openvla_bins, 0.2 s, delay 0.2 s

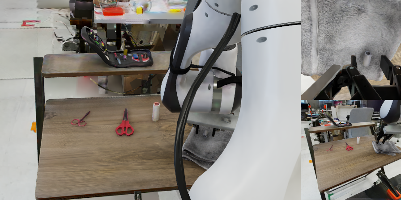R 165 92 1100, 1 65 76, -97 -16 16, 44. Camera 704, 5 -84 -54

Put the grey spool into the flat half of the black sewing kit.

128 128 128 128 128 128 1
